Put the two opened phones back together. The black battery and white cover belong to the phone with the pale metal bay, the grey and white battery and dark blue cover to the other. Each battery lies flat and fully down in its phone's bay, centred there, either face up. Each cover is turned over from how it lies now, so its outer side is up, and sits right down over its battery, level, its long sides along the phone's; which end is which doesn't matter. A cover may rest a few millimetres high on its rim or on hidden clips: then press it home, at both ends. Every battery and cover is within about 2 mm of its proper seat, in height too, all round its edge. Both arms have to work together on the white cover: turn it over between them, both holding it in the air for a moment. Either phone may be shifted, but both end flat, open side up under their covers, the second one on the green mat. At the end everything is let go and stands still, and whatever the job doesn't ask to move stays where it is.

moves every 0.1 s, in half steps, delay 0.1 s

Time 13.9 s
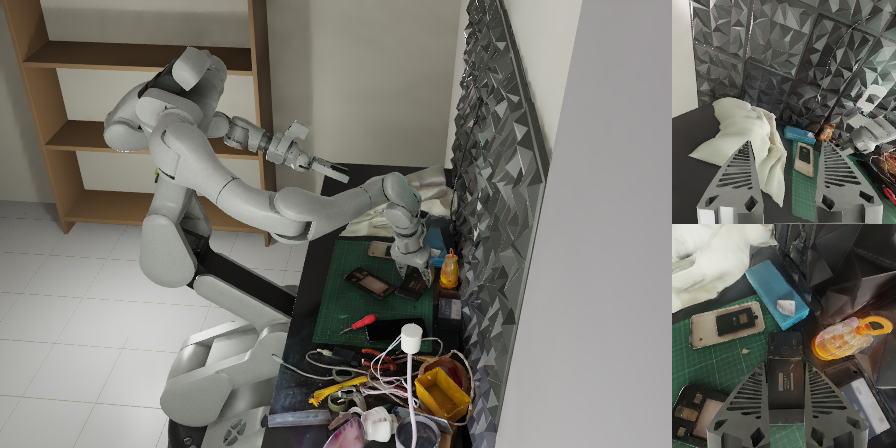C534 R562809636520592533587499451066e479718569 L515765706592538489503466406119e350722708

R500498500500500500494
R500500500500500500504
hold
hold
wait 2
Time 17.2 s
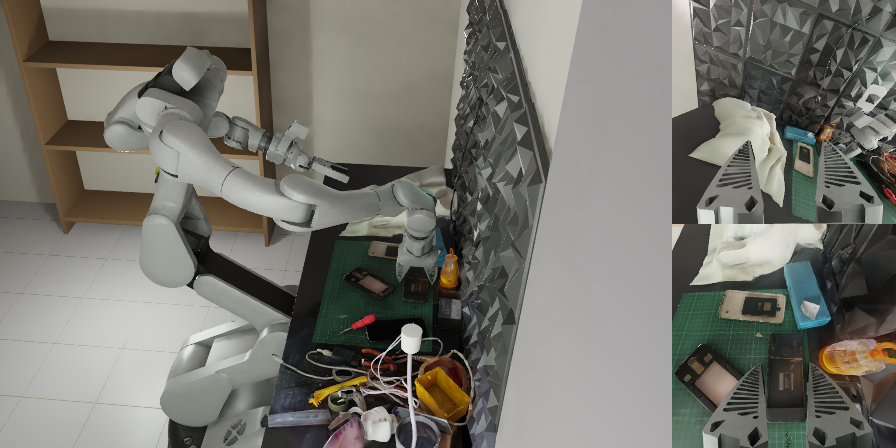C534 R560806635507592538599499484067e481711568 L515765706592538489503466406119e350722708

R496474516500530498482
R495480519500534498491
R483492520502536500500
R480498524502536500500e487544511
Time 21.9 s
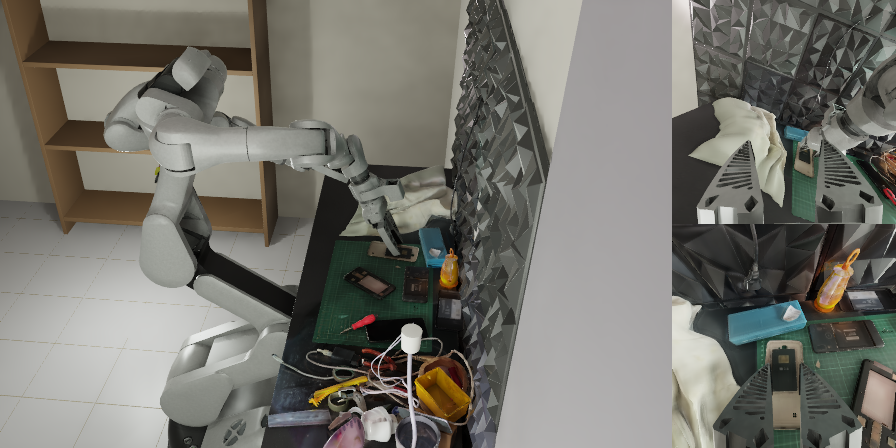C534 R550806669545589489478499402048e490696603 L515765706592538489503466406119e350722708

R503510505
R503512505
R503510505
R503506505
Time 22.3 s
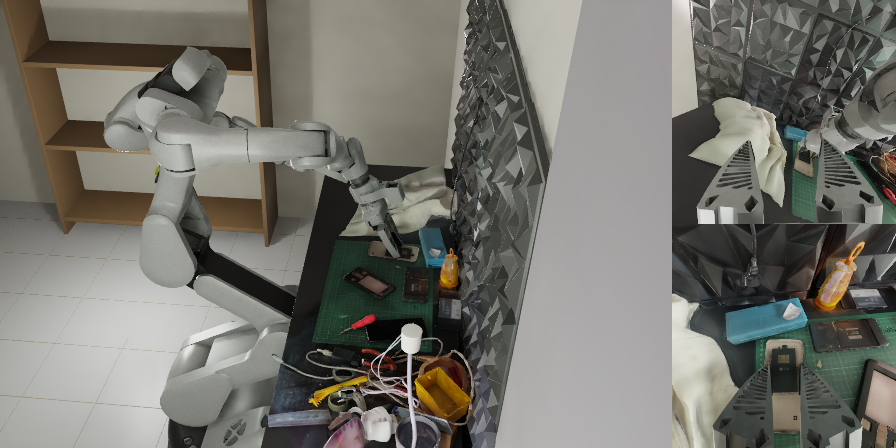C534 R550808669545589489478499402048e490697603 L515765706592538489503466406119e350722708

R503504505
R503502505
hold
hold
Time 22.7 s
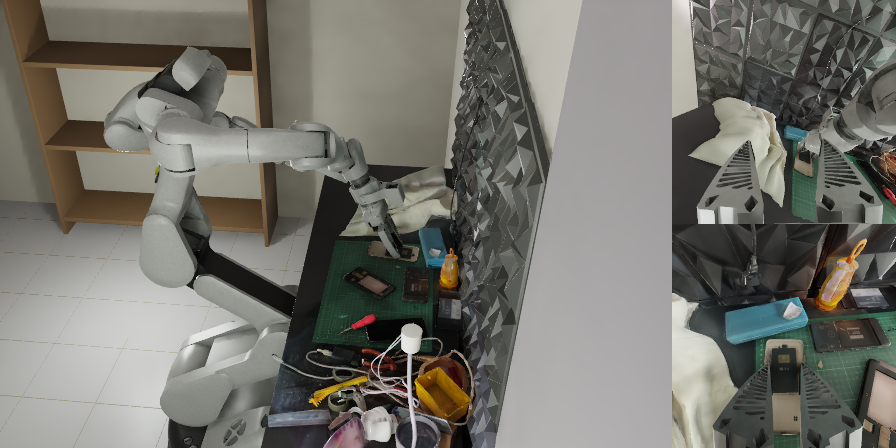C534 R551808669545589489478499402048e490697603 L515765706592538489503466406119e350722708

R501500502500498500487
R500500502500498500487
R500500500500500500492
R500500500500500500493
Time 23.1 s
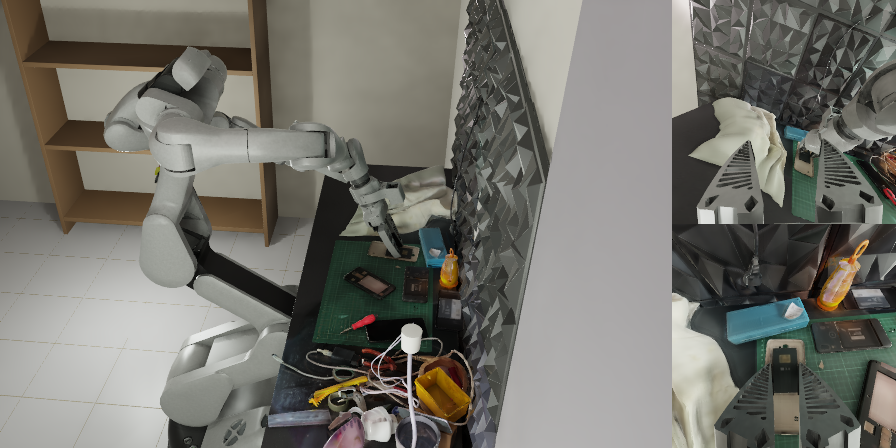C534 R551808670545589490479499402043e490697603 L515765706592538489503466406119e350722708

R500500500500500500493
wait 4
R500494500500498500490
R500488500
R497482495500488502490 Le496496540
R498474489500478500490 Le497494553
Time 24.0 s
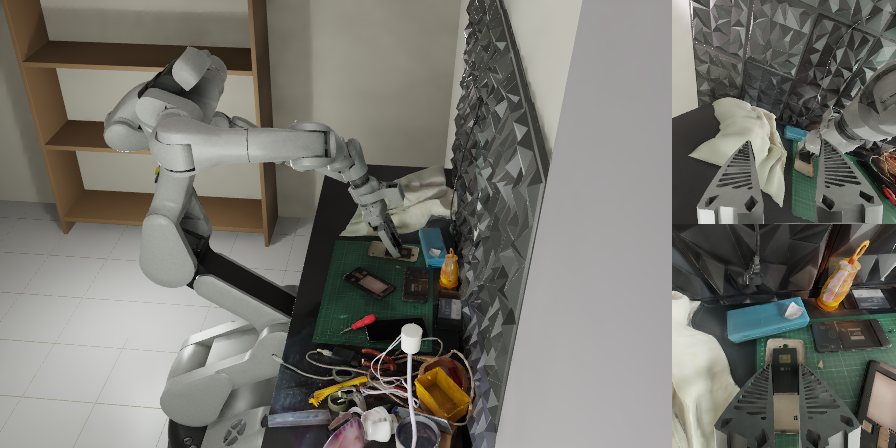C534 R549808670544589491483499401043e490695601 L515765706592537489503466406119e351722710

R504472484498470500490 L499506494504506501489
R503476480498466500490 L503508495504510501489
R501478480498466500490 L508514485508522502468e520516585
R499480477498466500490 L512518476512530503473e534524607
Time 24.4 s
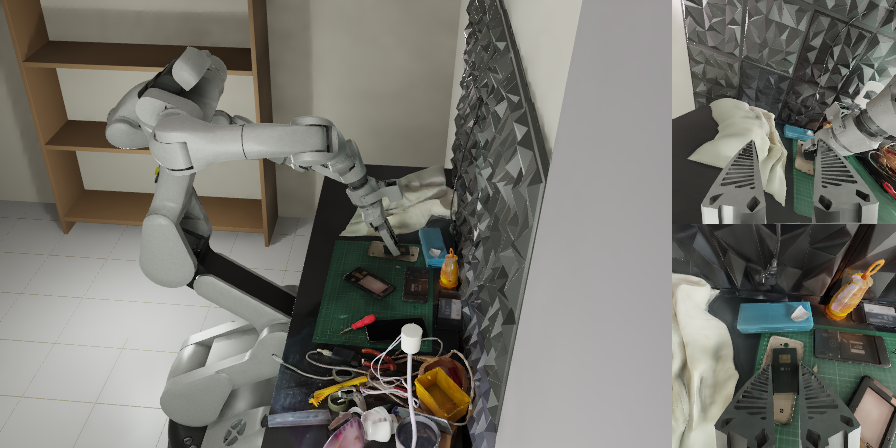C534 R548804667545589501507498400043e491688592 L515767705591539484496470405091e352724719

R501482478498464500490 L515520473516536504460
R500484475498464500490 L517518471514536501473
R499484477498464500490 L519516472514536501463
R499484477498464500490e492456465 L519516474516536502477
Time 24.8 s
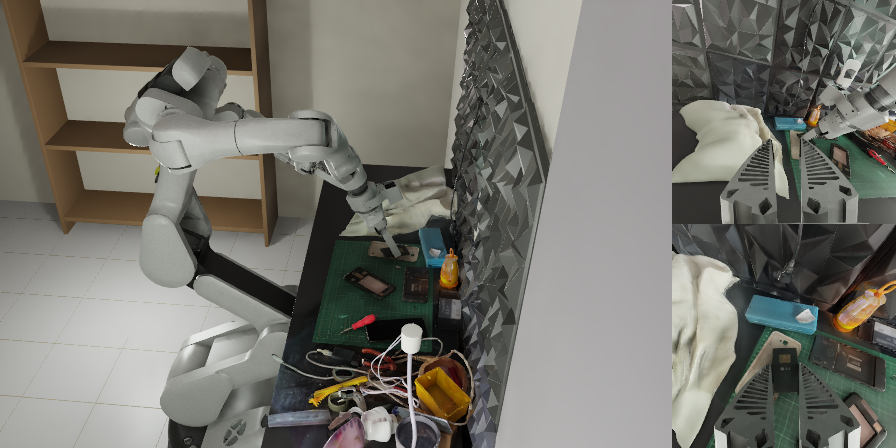C534 R547803663543590512534497406043e491680583 L517772700583544466473480406034e361729737

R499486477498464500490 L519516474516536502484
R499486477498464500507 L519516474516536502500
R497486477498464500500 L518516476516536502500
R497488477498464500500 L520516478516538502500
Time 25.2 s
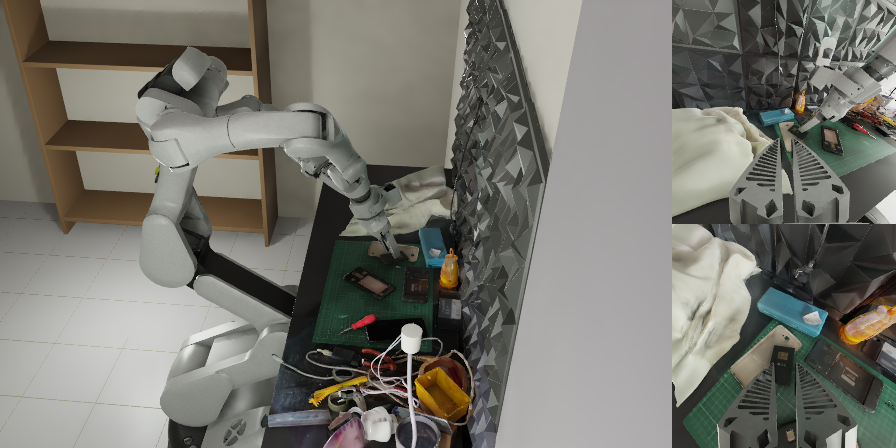C534 R545802658537590522558496418034e489674578 L519777695572550452450488414018e372731750

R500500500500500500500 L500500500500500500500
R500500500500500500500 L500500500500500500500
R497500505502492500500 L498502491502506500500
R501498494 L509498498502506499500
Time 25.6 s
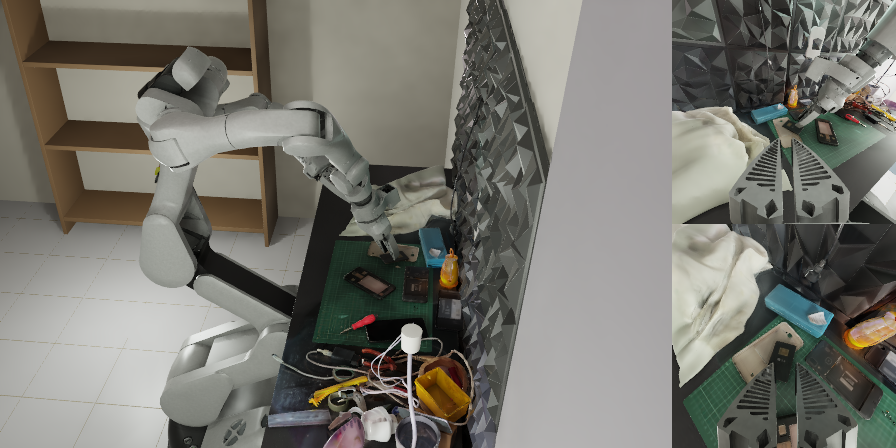C534 R544803657535591524563496423034e489672576 L518779694568552448445489417018e377731755

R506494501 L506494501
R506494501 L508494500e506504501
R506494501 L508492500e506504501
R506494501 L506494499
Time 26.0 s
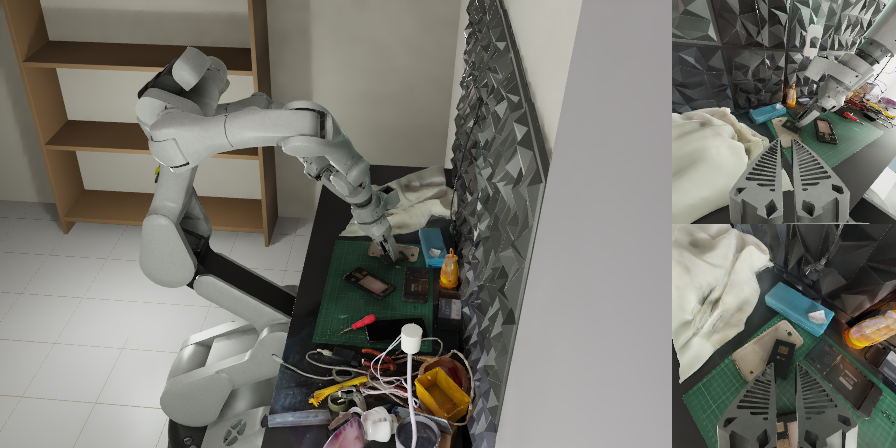C534 R544802657535591524563496423034e488672575 L519779694568552448444489418018e378731756

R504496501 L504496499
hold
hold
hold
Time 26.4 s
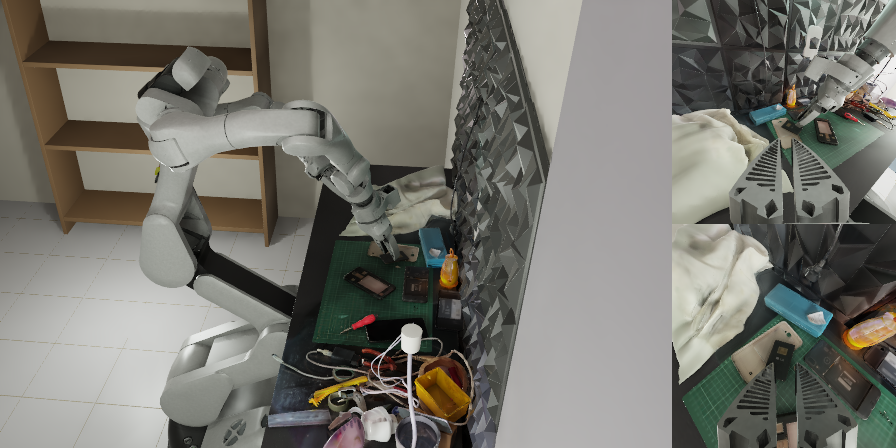C534 R545802657535590524563496422034e488672576 L519778694568552448444490418018e379731757

hold
R500500502498506500500
R501500506498510500500
R499500514498520500508
R500502516499526498508
R497504514499516498500
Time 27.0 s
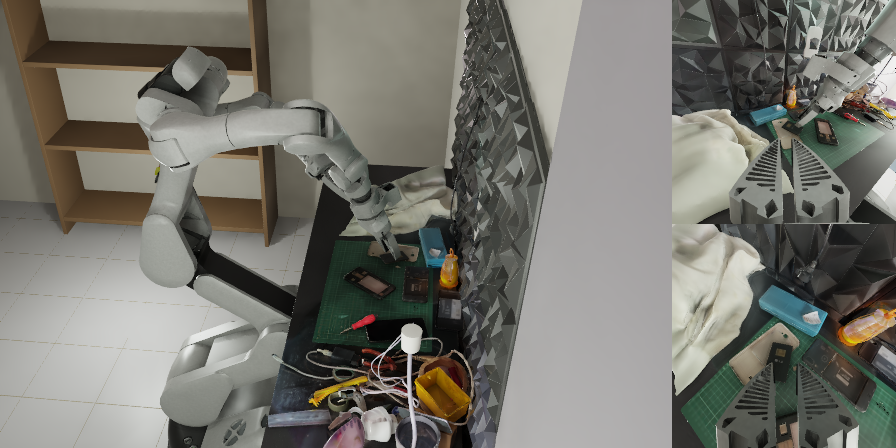C534 R546801658539590517552493415041e489673579 L519778694568552448444490418018e379731757

R493506513498514500505
R495504513498520501505
R499504514498520500500
R499504512498516500500e504522517
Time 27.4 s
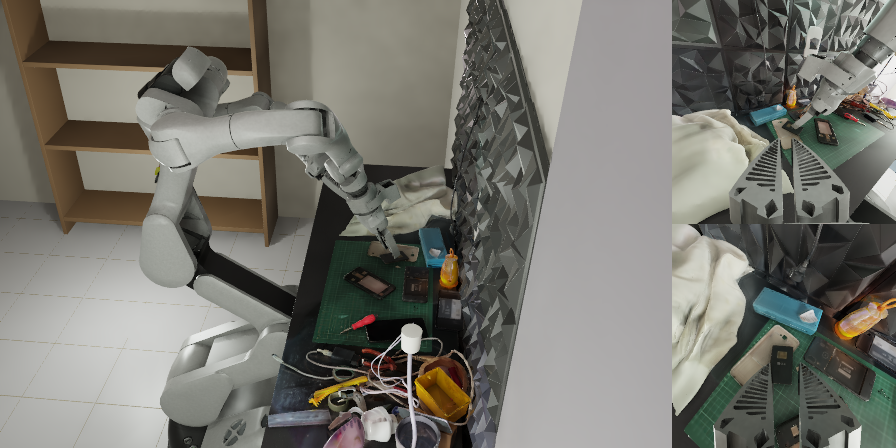C534 R545801660541590511542492410045e490676582 L519778694568552448444490418018e379731757

R497504512500516500500
R497506505500510500500
R495506503
R498504501
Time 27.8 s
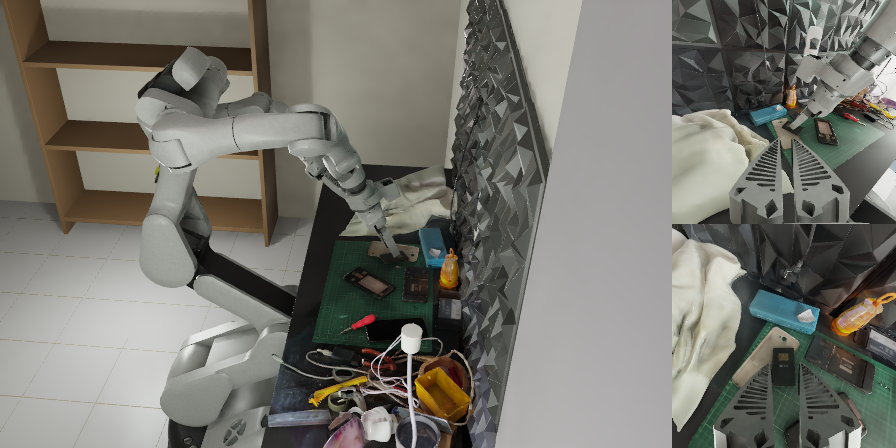C534 R545801661542590508537491407045e491678585 L519778694568552448444490418018e379731757

hold
hold
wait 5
R504504501500500500506
R509510504500498502506
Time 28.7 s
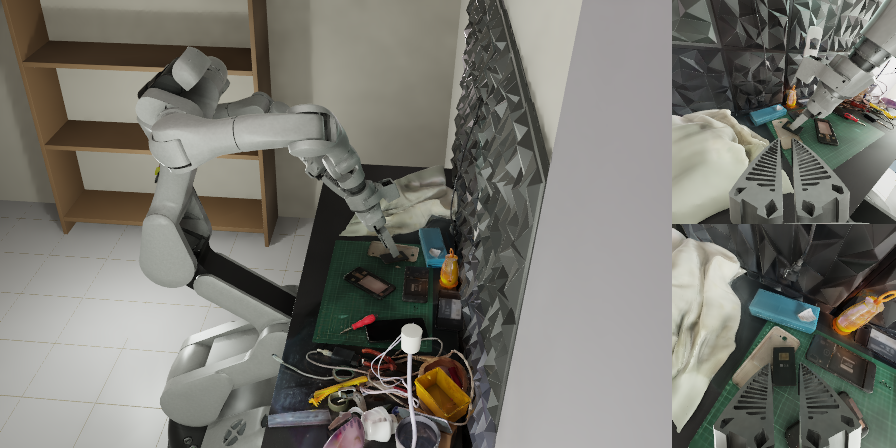C534 R546802661543590508536491407048e491679585 L519778694568552448444490418018e379731757

R507516504500498502505
R501518502
R500516502
R500516500
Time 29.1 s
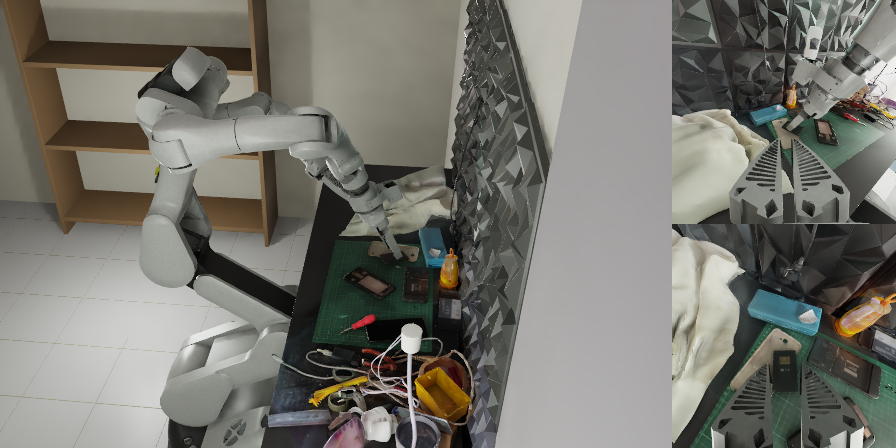C534 R547804663542590508536492407052e491681587 L519778694568552448444490418018e379731757

R498516500
R496516499e501496504
R497512497e501492504
R500504500
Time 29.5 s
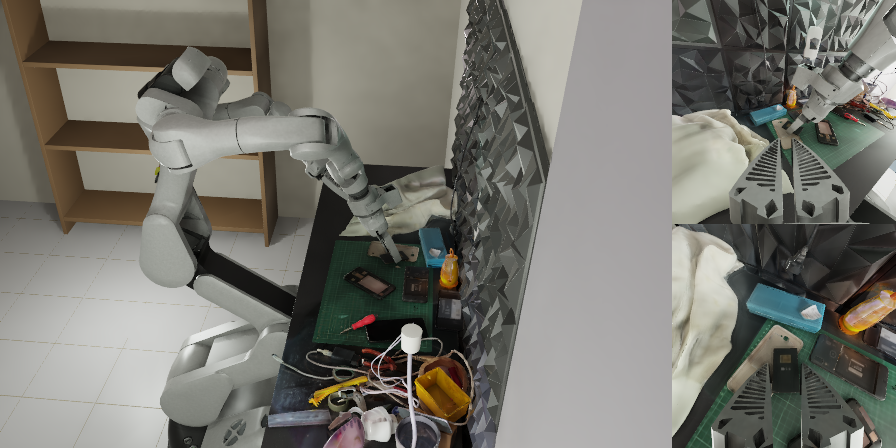C534 R546807662541591508537491407052e491682588 L519778694568552448444490418018e379731757

hold
hold
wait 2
R502500499502498500481
R502500499502498500481
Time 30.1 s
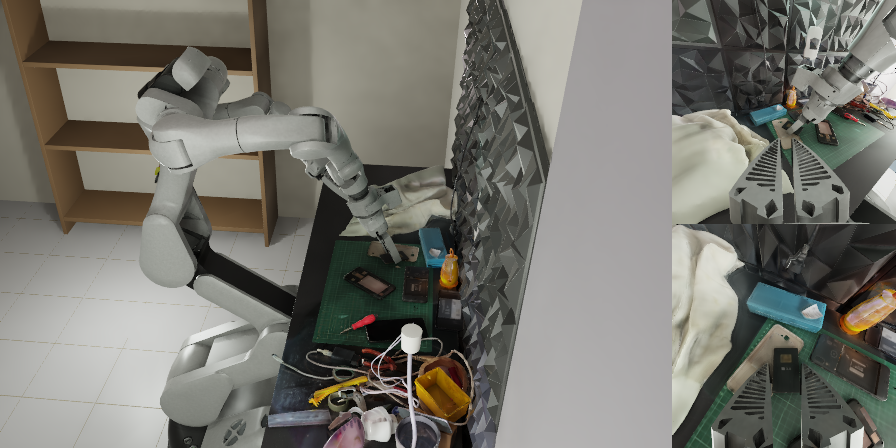C534 R546807663541591509537492407044e491681588 L519778694568552448444490418018e379731757

R502500499500500500490
R500500500498500500491
R500500500500498500491
hold
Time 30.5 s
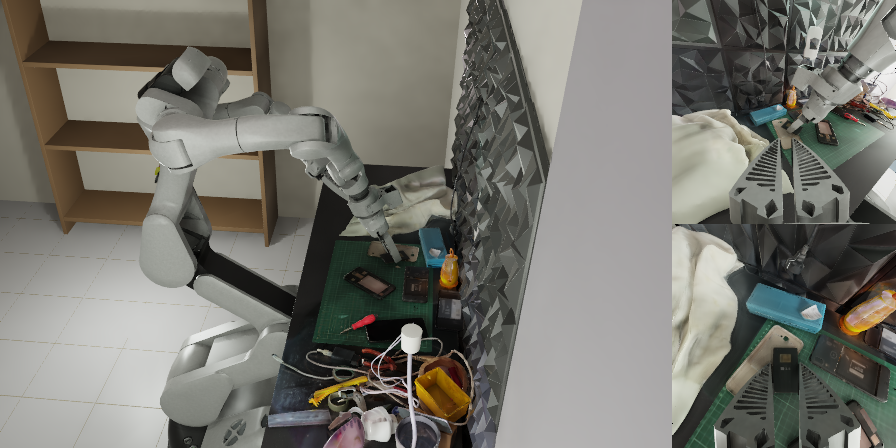C534 R547807662542591509537492407044e491681588 L519778694568552448444490418018e379731757

hold
hold
hold
R498494500
R498488500
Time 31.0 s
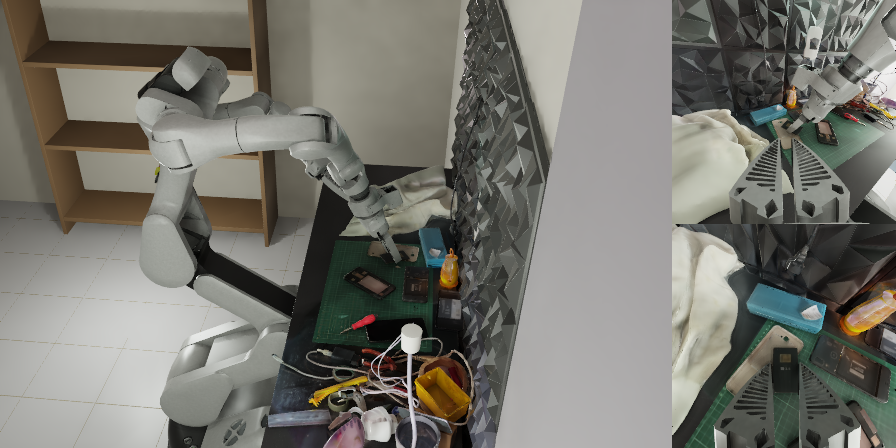C534 R547807662541591509537492408044e491680587 L519778694568552448444490418018e379731757

R499480496500488500490
R498476491498478500490
R498480481498472501490 L500502498502504500500
R496484481500468502490 L503504495504508501500
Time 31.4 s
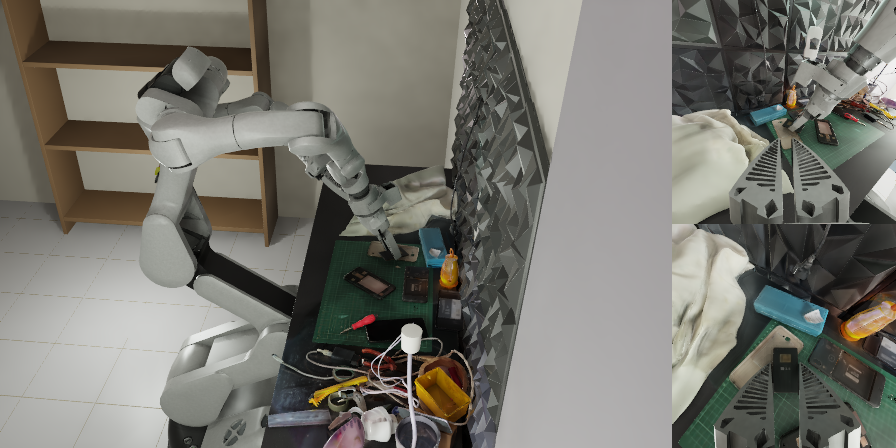C534 R546804661539591514550492414044e491676584 L519778694567552448444490418018e381731758

R496486476500466502490 L507510487510520502500
R496486476498466501490 L511514482512528503500
R496488476498466501490 L515516481514532501500
R495490478500464502490e490492467 L515518481516534502500
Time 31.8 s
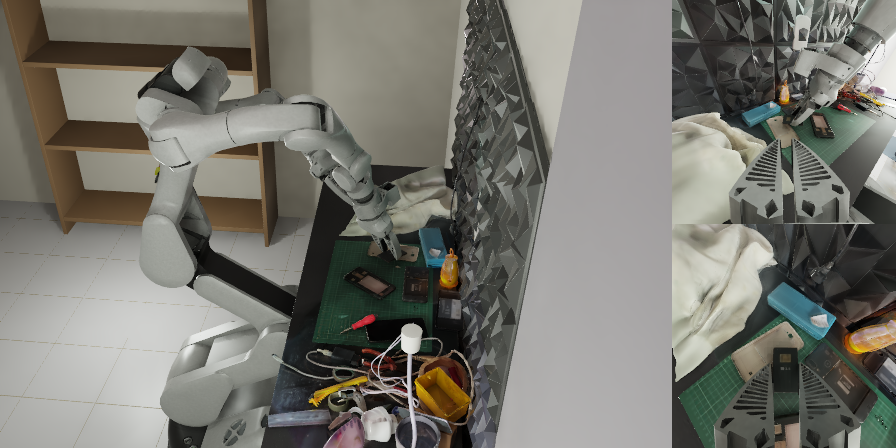C534 R545802657533592523571492430044e489670578 L520781690557557441431494428018e392729766

R494492476500464502490e490496465 L517516481516534500500
R492494473500466502490 L518514484516534500500
R494496474498466501490 L518514484516534500500
R496494476498466501490 L522512487517534498500
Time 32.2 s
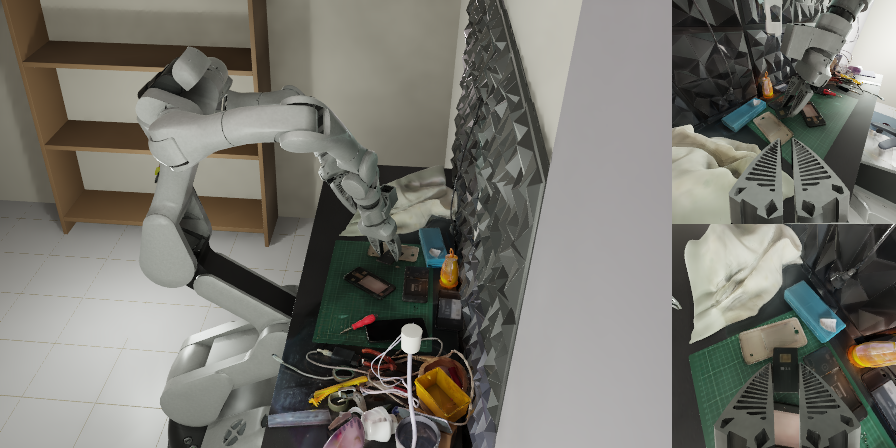C534 R542801652525592530587492452044e487668573 L522786686540565435416498446018e410723774

R497494477500464502490 L521512489517534498500
R499492479500464502490 L521512489517532498500
R500492482500466500490 L523512491517532498500
R500494484502464500490e494510482 L525510492517532498500
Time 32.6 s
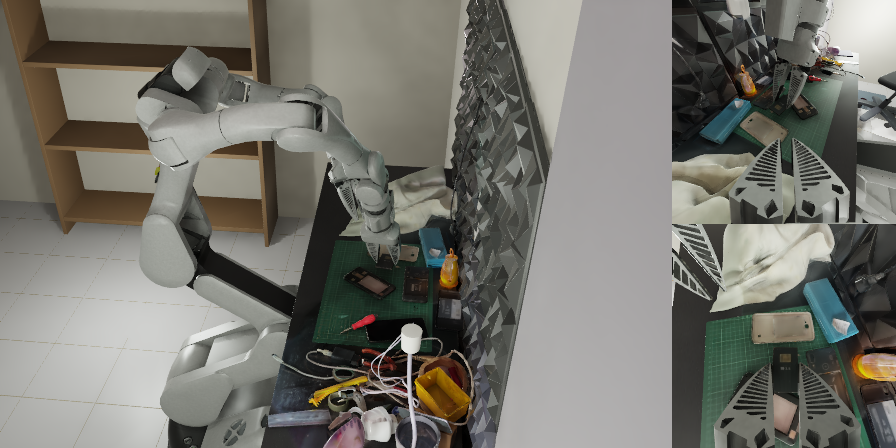C534 R541801647514593533597493477044e486667571 L523791682524572434406501467018e429715777

R498496483501464502490e496516483 L530508495517532498500
R494500482501466502490 L534504496515532496500
R492502484501464502490 L540498497514532495500
R492502482500464502490 L537498493514532495500
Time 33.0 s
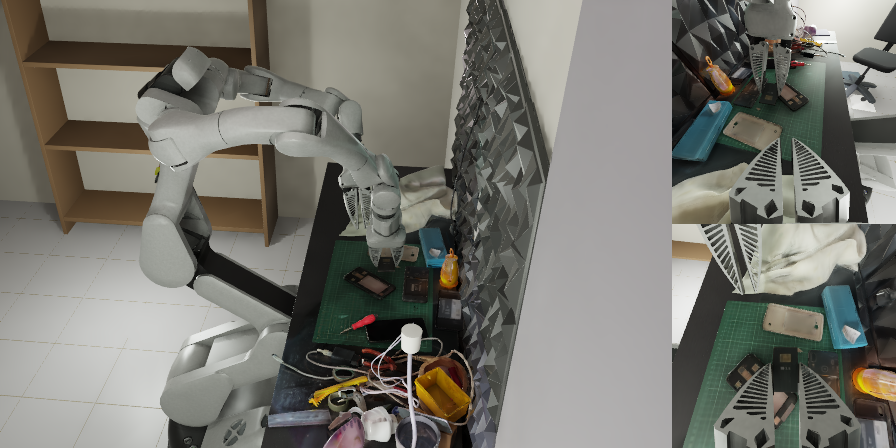C534 R540800642504594535600494504044e485668569 L524797680506579439400501491018e447711775

R492502484500464502490 L537498491514532495500
R489502485501464502490 L532502487513532497500
R490506483501464502490e503534497 L528502486511530497500e576488467
R490506483500464502490 L526504488511530497500e570480468
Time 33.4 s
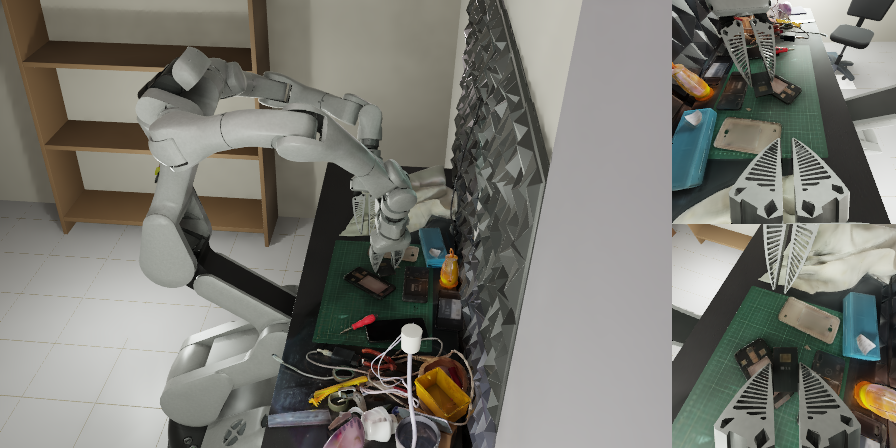C534 R538800637494594533595496530044e486672569 L526801677492585447401499514018e461712769

R489506485501464504490 L529496499509522496500
R491506485501464504490 L524492496505514497500
R491508487501464502490 L509498498502506499500
R490508489501468502490 L506498501e512472503
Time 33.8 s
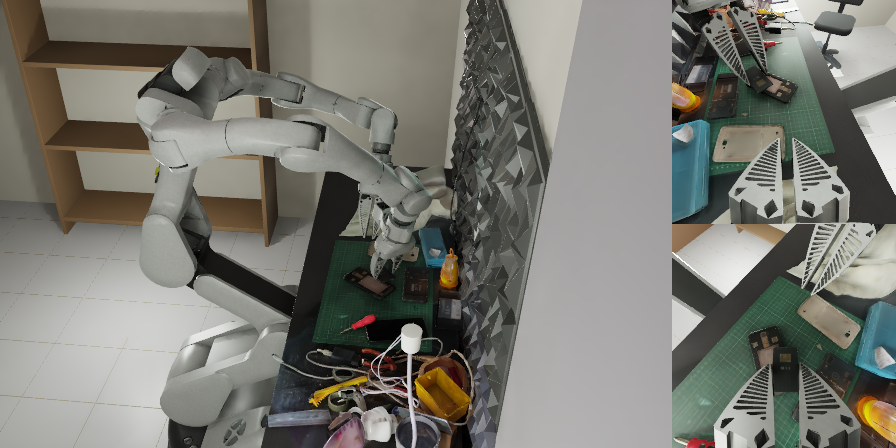C534 R537801632484594530585498553044e487678570 L529801677488587452403500524018e470710765

R491508496501476502490 L501500504e509466506
R492508498501480502490 L511490507
R491506496500482502490 L507492504
R491508494500482500490
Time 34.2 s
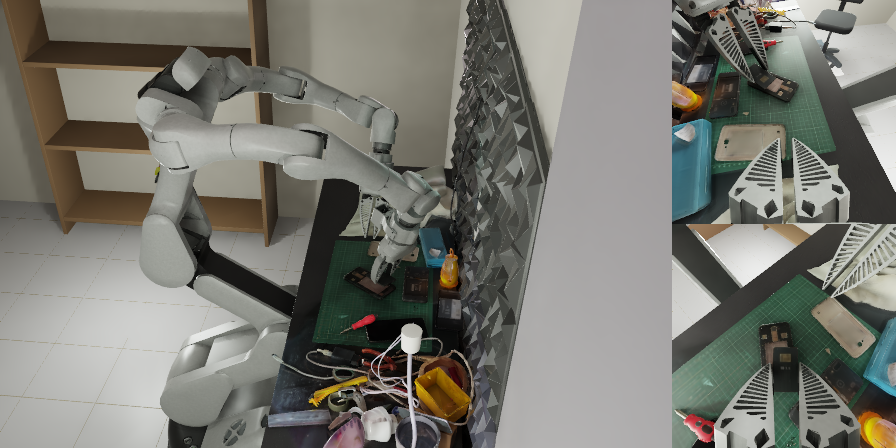C534 R536802630478594526576499565044e488684573 L530801677489587452403500524018e471706765

R493506496502482500490 L496504501e510472502
R492504498501484502490e502532511 L498502501e512466503
R492506498501484502490 L519484505
R494506501501492502490
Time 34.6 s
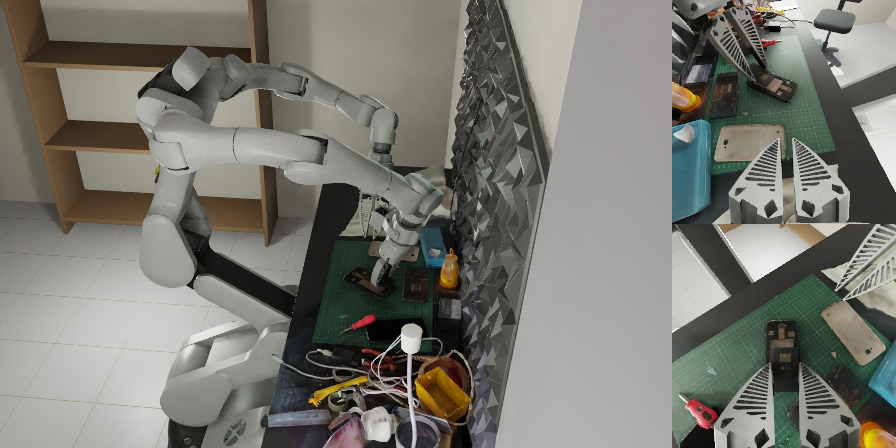C534 R536802629475594524568499574044e489688574 L530801677489587452403501524018e472703765

R495504503 L494506501
R497502505 L494506501
R497500505
R497500505
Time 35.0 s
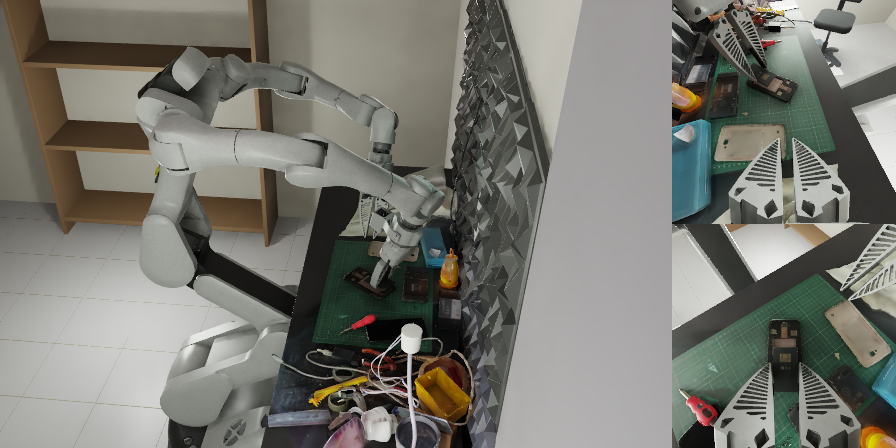C534 R536803628475594523567500574044e489690575 L529801677488587452403500524018e472703765

R497500503
R497500503
hold
hold
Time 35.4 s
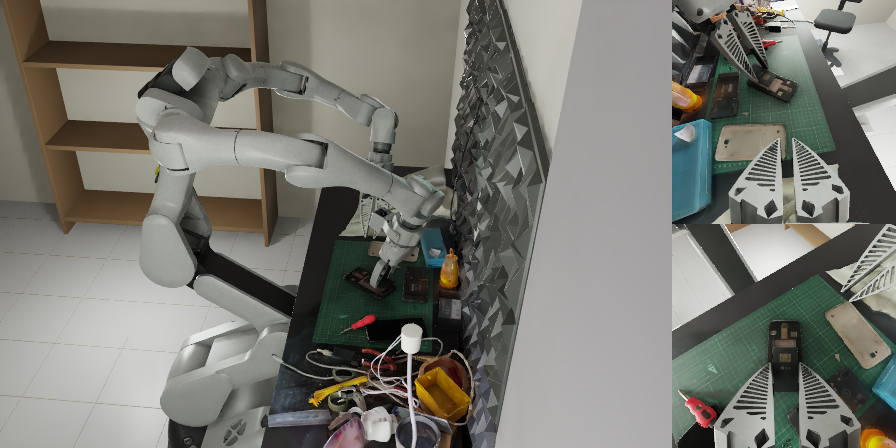C534 R535803629474594524567500574044e489690575 L529802677488587452403500524018e473703765

R497502503 L498508491
R493506504 L494516482
R492506506 L492522482
R498506501 L495522488
R501504496499500498490 L496520491e512490495
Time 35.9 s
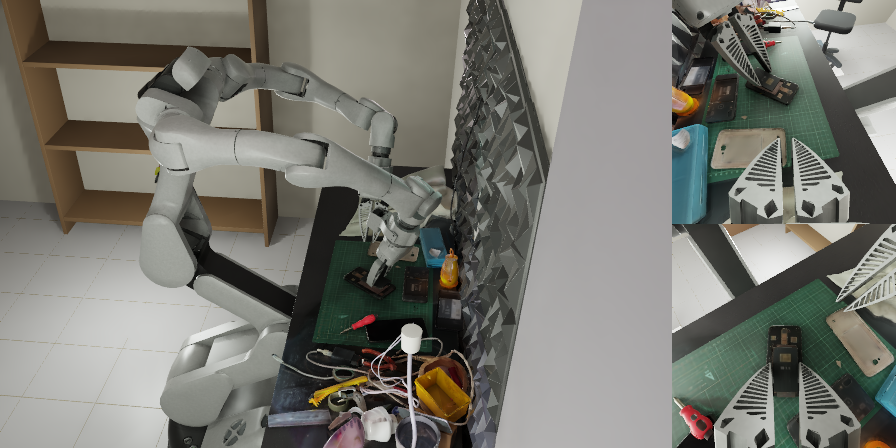C534 R533804631473593525566499575044e489690575 L528804674488587452403501525018e474703764

R501504494 L497516495e511484497
R503504495 L512500501
R506506493 L510504502
R503506495 L501512502
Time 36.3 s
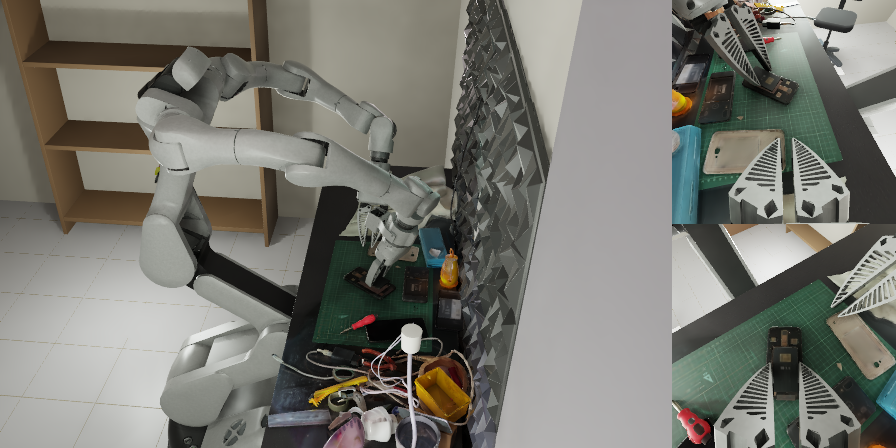C534 R532804631474593525566499575044e489689575 L528807673488587452403500525018e475703763

R501506494e502490507 L501512502
R501508494e502492507 L500512502
R503502503 L500512502e507488498
R504500501 L501510502e507486498
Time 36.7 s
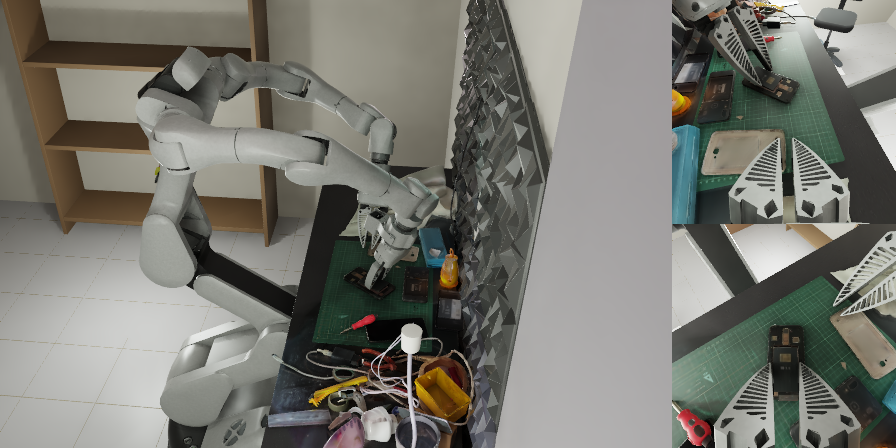C534 R532806631474594524566499575044e489689575 L527809672488587452403500525018e475702763

R504500499 L509500506
R505500497 L504502507
R505500497 L502504507
L503504505
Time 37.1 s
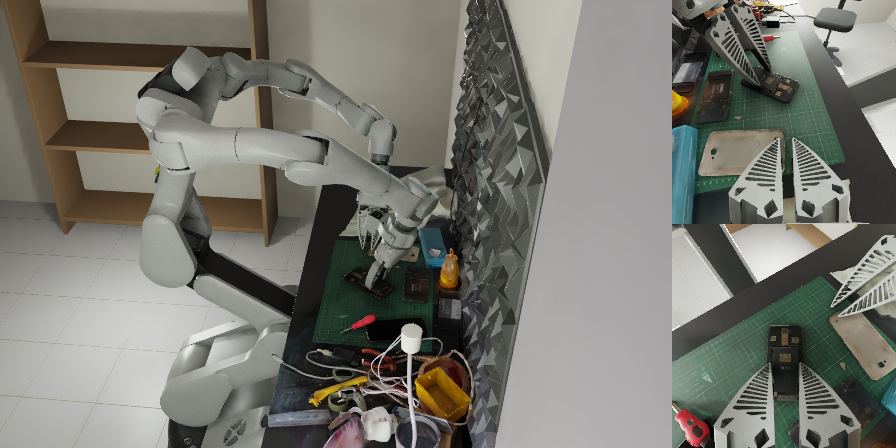C534 R532806631474594524566499575044e489689575 L528808672488587452403500525018e476701763

L501504504
L501502504
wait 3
R498500501
R495500503
R493500504
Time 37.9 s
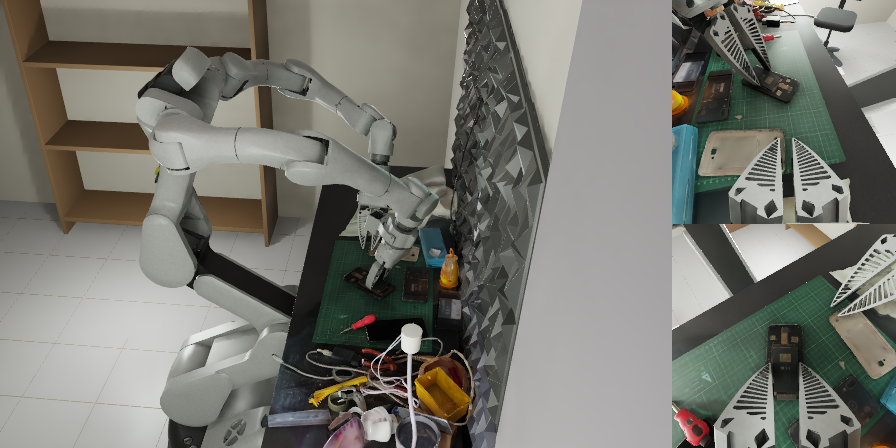C534 R532806631474594524566499575044e489688575 L528809673488587452403500525018e476701763

R495500503
L500502502
L500504502
R501500496 Le506488499
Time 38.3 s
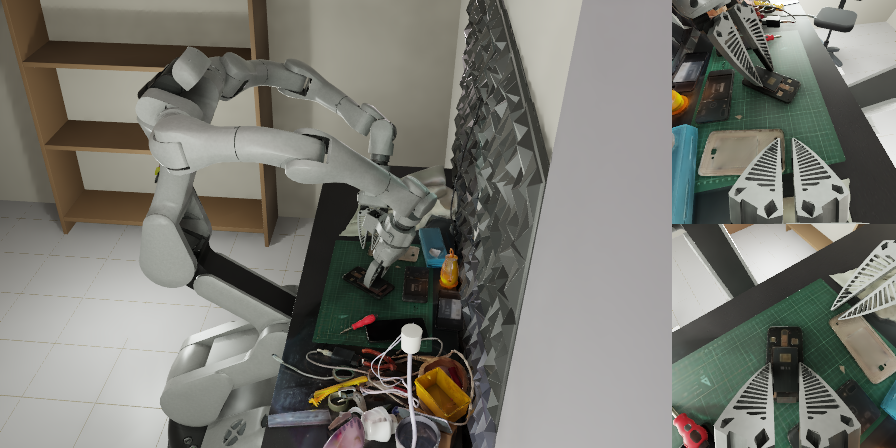C534 R531806632474593524566499575044e489687575 L528809673488587452403500525018e476701763

R501500496 Le506488499
R503500497498500500514 L501500502500500500482
R500500498498500500510 L501502502500500500482
R500500498500500500507 L498502501500500500495
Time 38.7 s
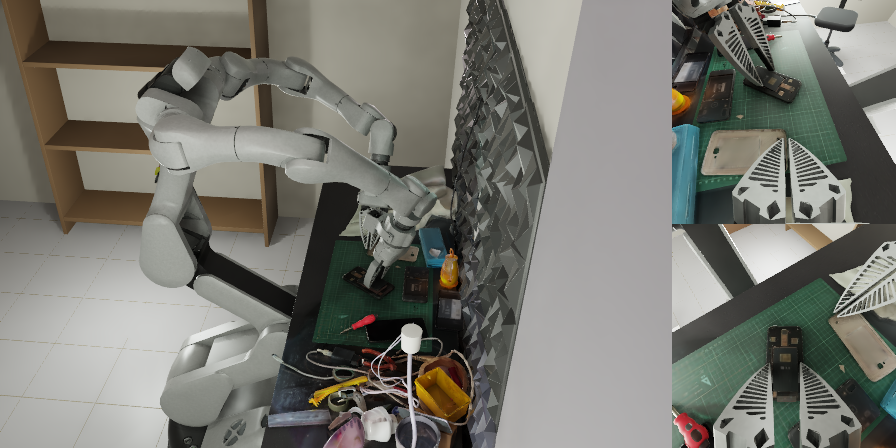C534 R531806632474594524567499575053e489687575 L528809673488587452403501525000e477700763

hold
hold
hold
R498492501 L496496499
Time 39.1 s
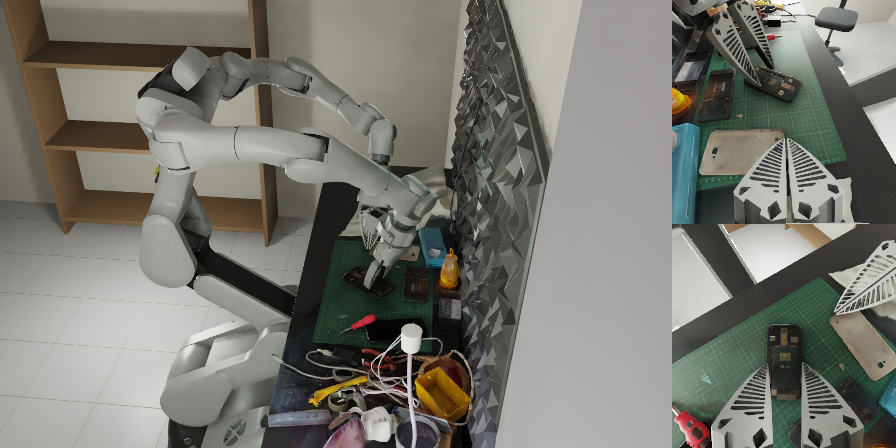C534 R532806632475594524567499575053e489686575 L529809673489587452403501524000e477699763

R498484501 L496492499
R500476500 L496476499
R502474499 L497460497
R502482500 L499464496
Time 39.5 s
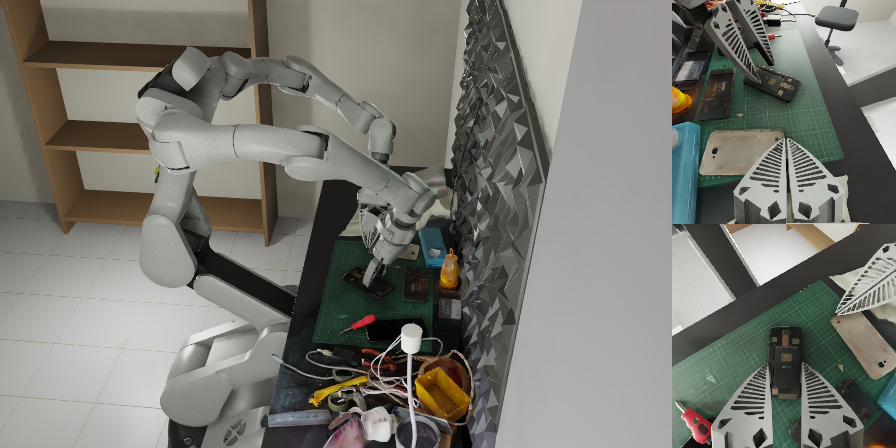C534 R531803631474594524566499575053e489685575 L528806674489587452403501524000e476698763

R501492502 L499476496
R501496502 L495480495
R501496502 L495480495e504480499
R501496502 L495482495e506480499
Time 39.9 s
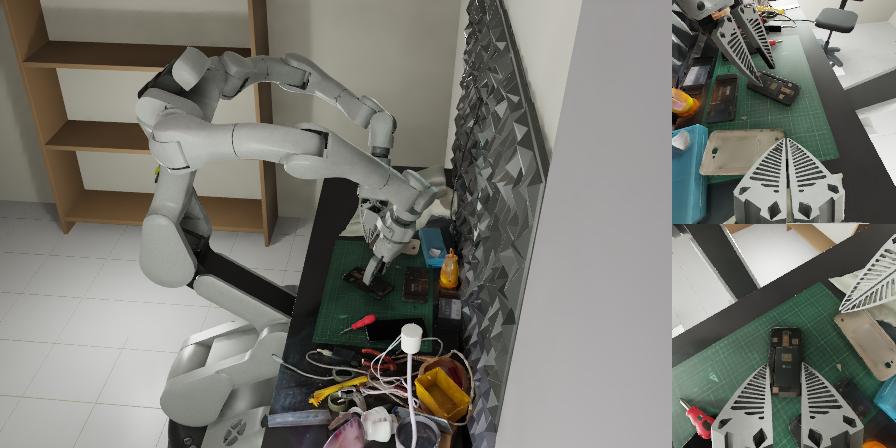C534 R531802631474594524566499575053e489684574 L527803674488587453403499524000e476696764

L508476494
L504482493
L498492493
L496494493
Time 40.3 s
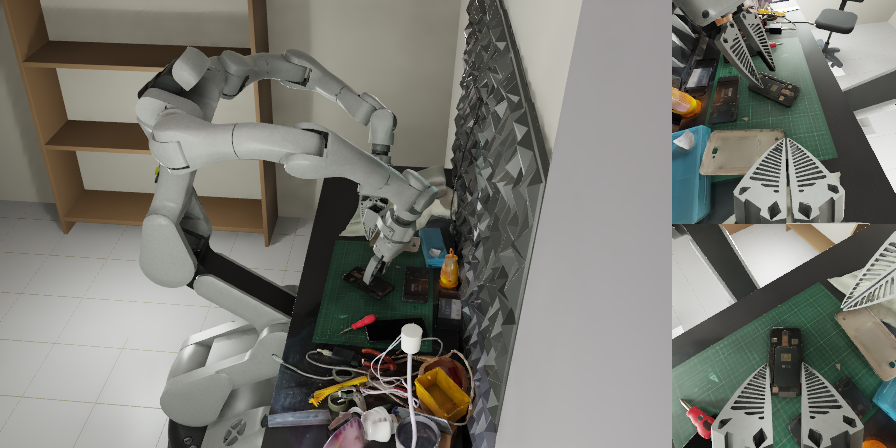C534 R531801631474594524566499575053e489684574 L529801674489587452403501524000e476694764

L496494493
L496494493
L495494495
L495496495
L497496497
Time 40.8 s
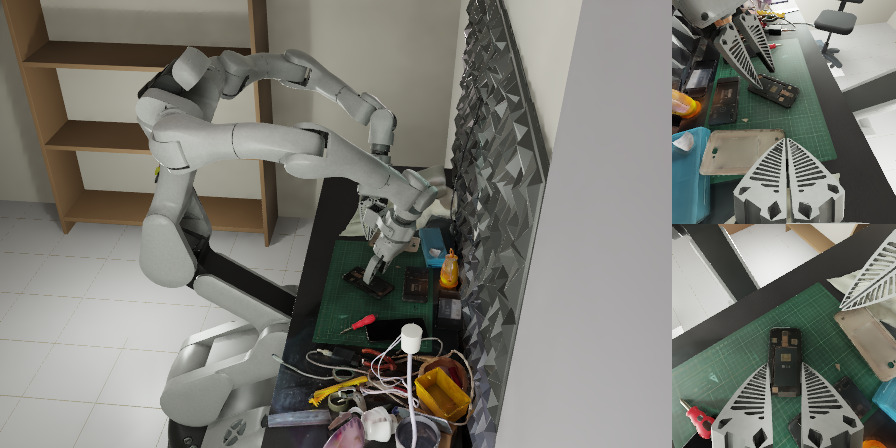C534 R531801631474594524566499575053e489684574 L528801673488587452403501524000e476694764

hold
hold
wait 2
L500494500499498506500
L500488498496494509500
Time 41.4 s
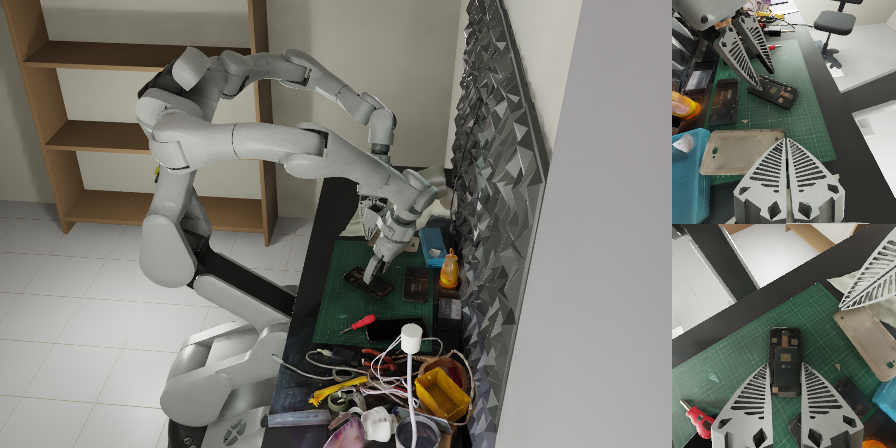C534 R531801631474594524566499575053e489684574 L527800673487586452403499524000e476694764

L506476499494486517500
L504466501490482524500
L508460500489480526500
L508462500489478528500
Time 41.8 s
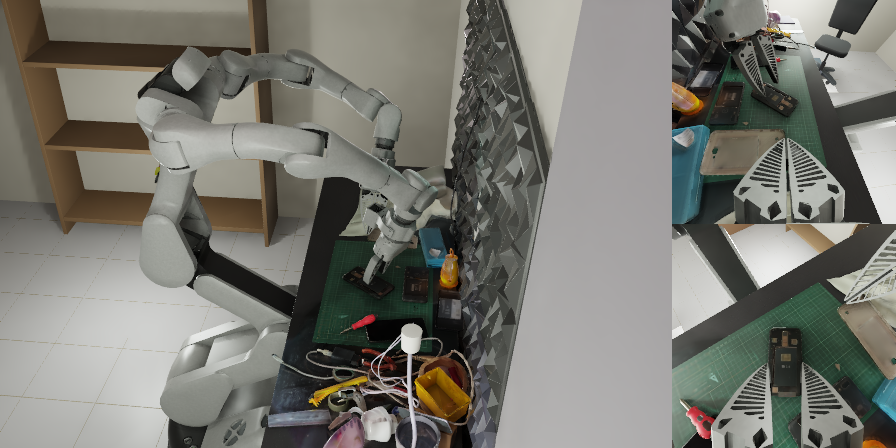C534 R531801631474594524566499575053e489684574 L527793672480580444402485514000e478693763

R500496500503502503500 L509460498489478528500
R499490498507506504500 L506460499489478528500e515484491
R498484493517514506516e489506469 L507460498489478528500e515480491
R496474493524520510516 L516454500489478526500
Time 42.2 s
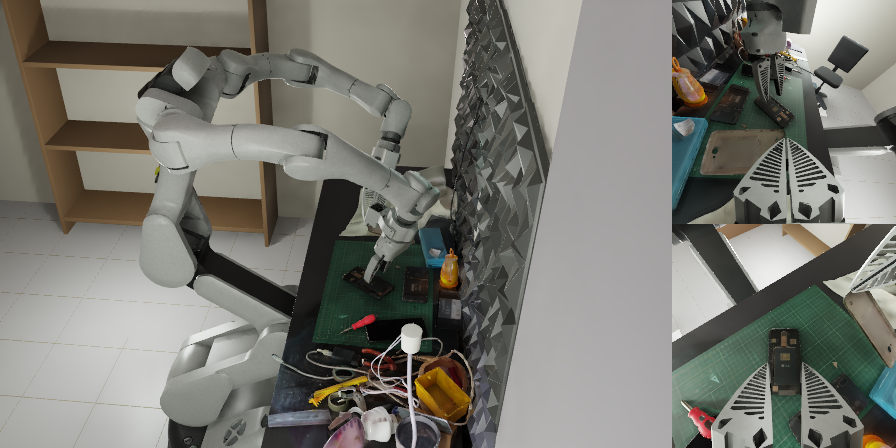C534 R531799632473591531570497571060e487685571 L527784671473570434407464501000e480692761

R499470487526522511520 L515456497489478528500
R497472485528522513513 L509462496489478530500
R497472489528522513512 L510462494489478528500
R497474489528524513507 L510462494491478529500
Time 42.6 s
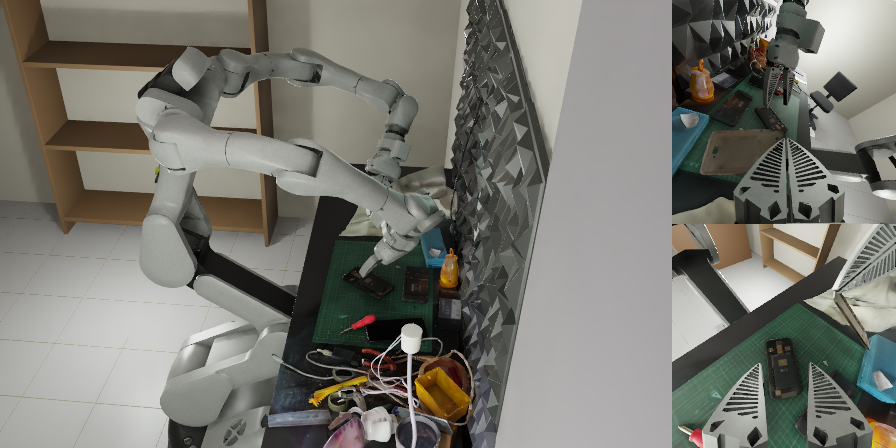C534 R532792630473581552581491557082e483689562 L529775670471557424417446491000e482691760

R496470491528524513500 L510462494490478531500
R497472489528524513500 L512462495489478530500
R496472491528524511500 L514462493489478528500
R494472490528522511500 L516460492489478528500
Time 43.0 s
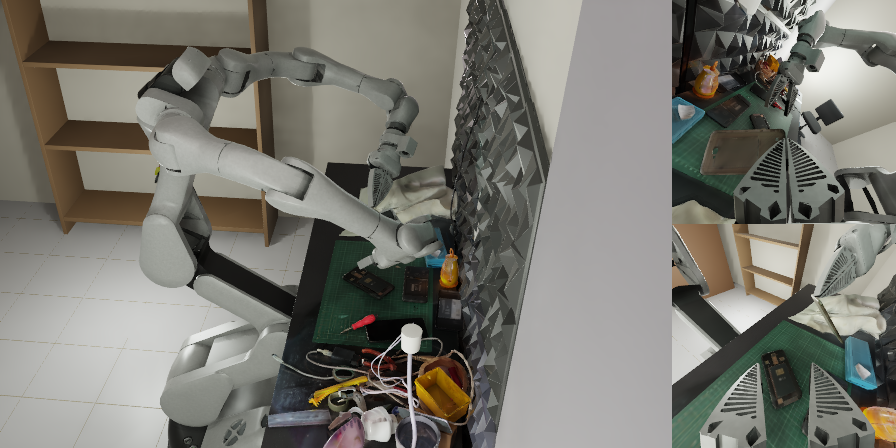C534 R532784629477566571591488540085e477695553 L531766668472544415432428485000e483690759

R494470492528522513500 L515464491489478528500
R494474492528522513500 L513468491491478529500
R493474496528522513500 L513472491490478531500
R493474496526522512500 L513472491490476531500
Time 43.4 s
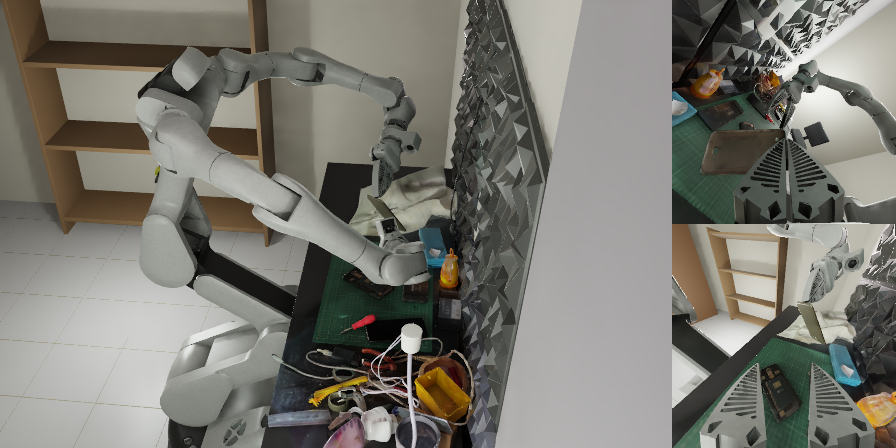C534 R532777629485548586597490522085e470700546 L533756664477530407452414484000e482690759

R494472499526522512500 L513474489490476531500
R496468499528524513500 L511476488490478531500
R498470500528524513500 L510478484490480531500
R498470500528524511500 L512480484490480531500
